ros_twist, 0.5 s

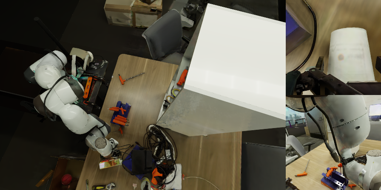R 487 -441 40, 15 -31 -94, -89 -46 1, 82. Camera 681 -255 1271, -8 29 -95, 96 27 0

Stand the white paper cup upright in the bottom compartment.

twist: {linear: {x: 0.001, y: -0.001, z: -0.001}, angular: {x: 0.00, y: 0.00, z: 0.00}}
gripper: {position: 0.072}
